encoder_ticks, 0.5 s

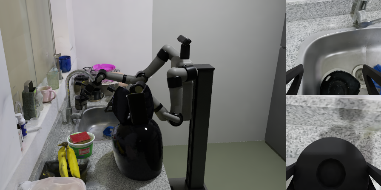R joints -35 -8 11 -68 -14 60 -17, 740 -194 88, 66 6 -75, 9 -100 0, 84. L joints 4 15 6 -149 30 84 10, 532 179 167, 81 -14 -57, -18 -98 0, 89. Torso joints 652. Base. Camera 482 1761 821, -10 -93 -34, -99 10 0
1653,1956,2173,1278,1885,2730,1860,84,2099,2221,2117,350,2395,3008,2162,89,652,0,0,2048

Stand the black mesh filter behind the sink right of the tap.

1605,1948,2207,1393,1875,2658,1860,70,2099,2221,2117,350,2395,3008,2162,89,652,0,0,2048
